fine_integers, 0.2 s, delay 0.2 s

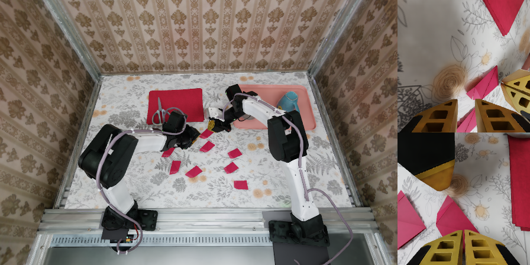R 401 30 28, -20 72 -66, 97 26 -1, 0. L 353 91 24, 44 -48 -76, 53 -54 65, 14. Camera -93 20 851, 49 6 -87, 8 -100 -2
40068,2952,2751,-14564,-18860,-6421,0,35307,9079,2445,22806,9160,3281,1428

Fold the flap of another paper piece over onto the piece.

39943,3376,1614,-14538,-18877,-6425,0,35563,8800,1584,22810,9198,3336,1486
